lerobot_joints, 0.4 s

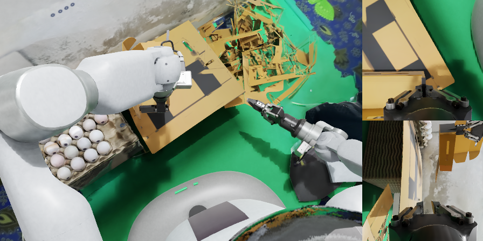R joints -78 32 -5 78 -53 11 50, 384 -305 231, 82 56 -11, 8 7 99, 16. L joints 128 91 -66 -87 -71 32 34, 448 -7 305, 4 5 -100, -96 29 -2, 6. Camera 135 46 1245, 26 -10 -96, -36 -93 0
{"right_j1.pos": -77.7, "right_j2.pos": 31.7, "right_j3.pos": -5.1, "right_j4.pos": 77.9, "right_j5.pos": -53.4, "right_j6.pos": 10.7, "right_j7.pos": 50.5, "right_grip.pos": 17, "left_j1.pos": 128.2, "left_j2.pos": 91.5, "left_j3.pos": -65.8, "left_j4.pos": -86.6, "left_j5.pos": -70.9, "left_j6.pos": 32.3, "left_j7.pos": 33.8, "left_grip.pos": 6}

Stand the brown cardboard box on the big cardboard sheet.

{"right_j1.pos": -77.7, "right_j2.pos": 31.7, "right_j3.pos": -5.1, "right_j4.pos": 77.9, "right_j5.pos": -53.4, "right_j6.pos": 10.7, "right_j7.pos": 50.5, "right_grip.pos": 18, "left_j1.pos": 143.2, "left_j2.pos": 91.6, "left_j3.pos": -70.5, "left_j4.pos": -75.3, "left_j5.pos": -49.2, "left_j6.pos": 27.8, "left_j7.pos": 39.9, "left_grip.pos": 2}
